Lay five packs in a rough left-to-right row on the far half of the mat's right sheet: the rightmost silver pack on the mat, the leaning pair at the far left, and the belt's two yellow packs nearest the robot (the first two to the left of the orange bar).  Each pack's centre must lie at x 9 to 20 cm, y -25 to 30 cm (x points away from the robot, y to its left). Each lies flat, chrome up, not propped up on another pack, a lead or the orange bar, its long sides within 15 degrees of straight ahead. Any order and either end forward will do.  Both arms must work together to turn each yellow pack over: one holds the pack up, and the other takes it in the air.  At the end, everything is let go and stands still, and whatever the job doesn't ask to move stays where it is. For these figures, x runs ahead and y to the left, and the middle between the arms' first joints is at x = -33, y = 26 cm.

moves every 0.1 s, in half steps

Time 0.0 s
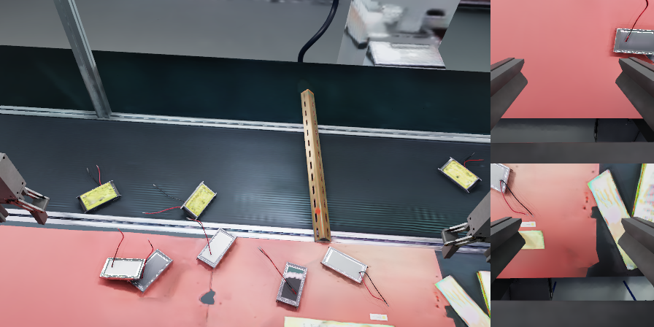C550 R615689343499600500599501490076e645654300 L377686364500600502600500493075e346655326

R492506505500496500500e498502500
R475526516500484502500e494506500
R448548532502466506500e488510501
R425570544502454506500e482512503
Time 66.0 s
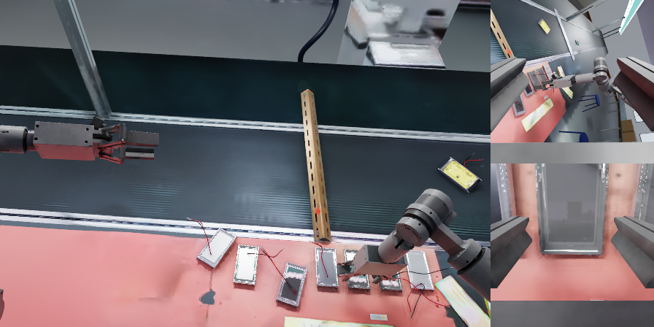C550 R573743355499599517600502494069e634665296 L456640377596525515529412462072e359671312

R500474502502500500507
R500472502
R500474500
R500474500
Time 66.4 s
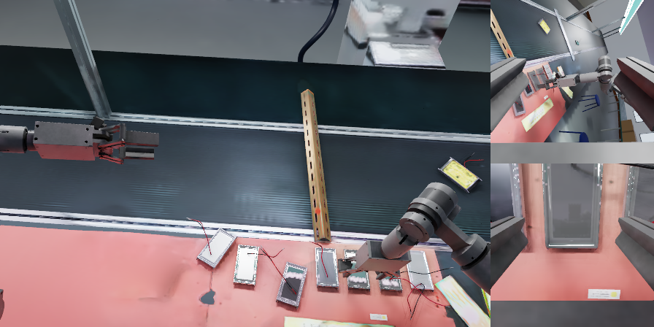C550 R573737355499598518600502494072e634664297 L456640377596525515529412462072e359671312

R500484502
R500496502
hold
hold
R514490499496502500500e506494504
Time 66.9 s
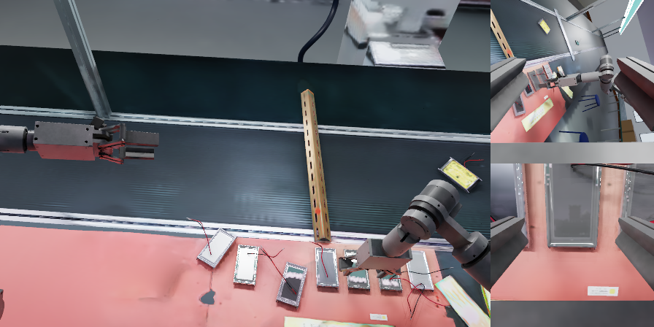C550 R574735355499598517600502493072e636663298 L456640377596525515529412462072e359671312

R548460496492506499500e527478508
R588422491488508499500e553460510
R611390481484508501500e573442508
R622366471482506503500e583430506
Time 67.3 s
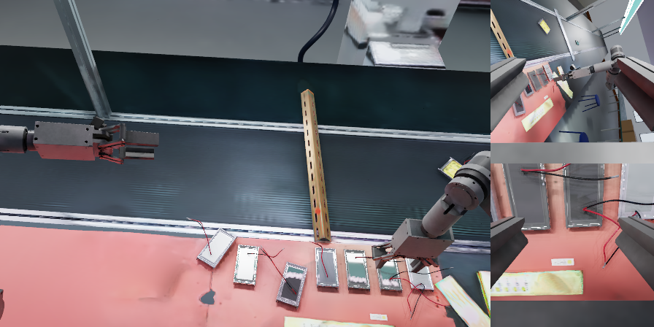C550 R593717351500600507599501488072e646654300 L456640377596525515529412462072e359671312

R621354463486502503500e582424500
R609362456490498501500e574428494
R587388457492496499500e558440494
R550432472e532462496
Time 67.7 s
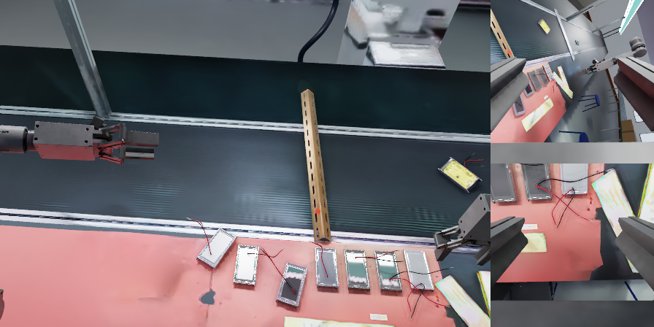C550 R613692343499600499599501489072e660641299 L456640377596525515529412462072e359671312

R519472490e514484497
R504496500
hold
hold
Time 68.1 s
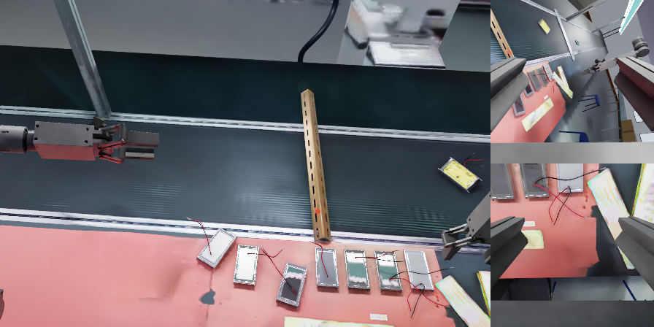C550 R615690342499600499599501489072e661639299 L456640377596525515529412462072e359671312

hold
hold
hold
hold
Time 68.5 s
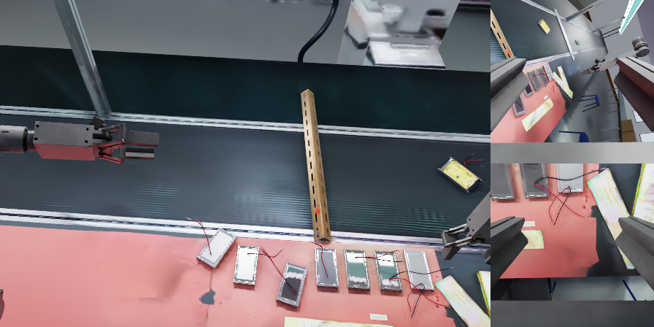C550 R615690342499600499599501489072e661639299 L456640377596525515529412462072e359671312

hold
hold
hold
hold
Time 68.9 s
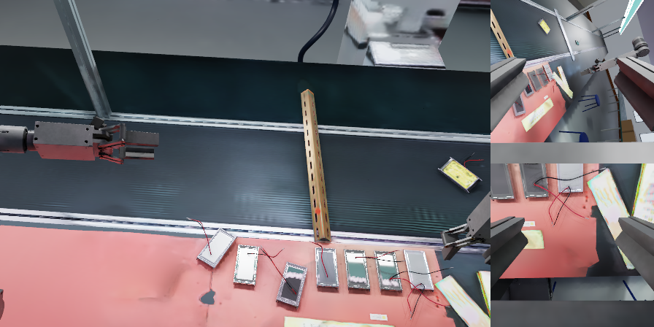C550 R615690342499600499599501489072e661639299 L456640377596525515529412462072e359671312

hold
hold
hold
hold
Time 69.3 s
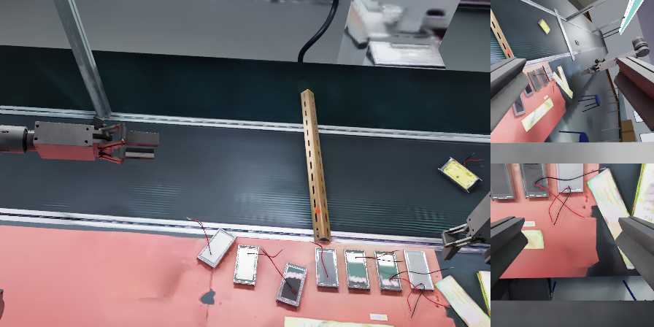C550 R615690342499600499599501489072e661639299 L456640377596525515529412462072e359671312

done
